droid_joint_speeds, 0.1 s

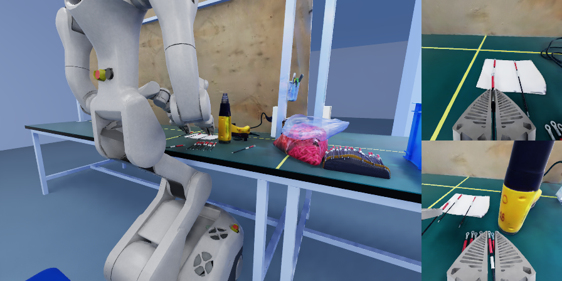R joints -92 -14 -27 -128 37 -60 -41, 517 -26 67, 75 16 -64, 21 -98 0, 14. L joints 91 0 10 -119 -20 60 32, 581 183 47, 75 11 -65, 14 -99 -1, 6. Camera -435 -601 253, 84 50 -20, 51 -86 0

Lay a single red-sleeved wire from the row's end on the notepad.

[-0.11, -0.05, 0.05, -0.09, 0.01, 0.01, -0.01, 0.87, -0.11, 0.02, -0.03, 0.07, -0.02, 0.03, -0.04, 1.00]
